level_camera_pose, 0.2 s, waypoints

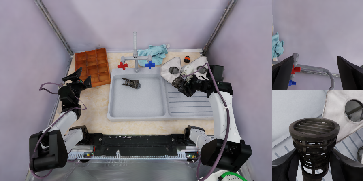R 239 649 387, -58 60 55, 58 -17 80, 52. L -326 626 470, -2 2 100, -28 -96 2, 79. Camera 855, -3 87 49, 100 3 0
R560662347442560555558483580052 L418656367498502600472404502079

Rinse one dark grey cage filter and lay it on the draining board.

R577672337451581533546492588033 L418656367498502600472404502080
